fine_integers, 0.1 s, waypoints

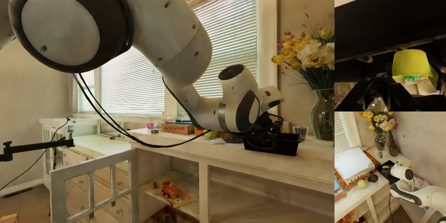R 881 -198 53, 81 5 -58, 6 99 16, 56. Camera 197 -453 164, 62 78 -3, 78 -62 -2
88101,-19817,5300,1540,21890,1474,5634

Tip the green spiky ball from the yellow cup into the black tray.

88715,-20679,7016,7204,20916,4144,1647
